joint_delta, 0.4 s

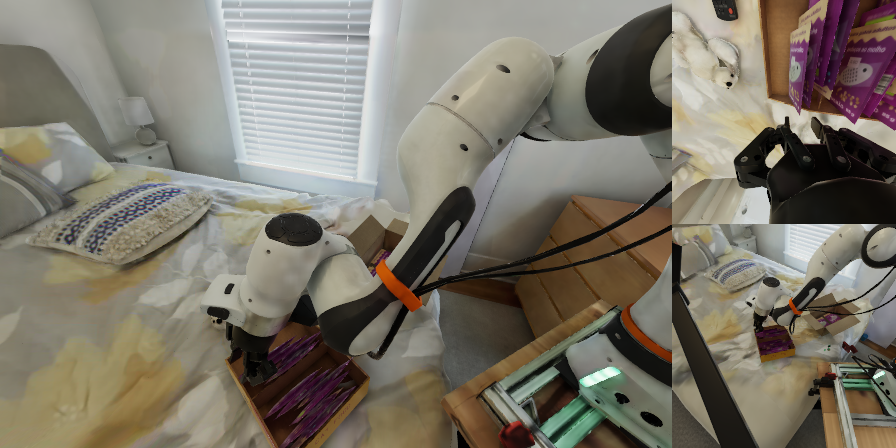R joints 40 48 24 -100 -38 163 -21, 311 667 123, 10 34 -93, -93 -29 -21, 44. Camera 26 615 624, 74 -36 -56, -42 -91 4

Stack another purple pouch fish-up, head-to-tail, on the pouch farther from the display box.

R504517498513500509494499
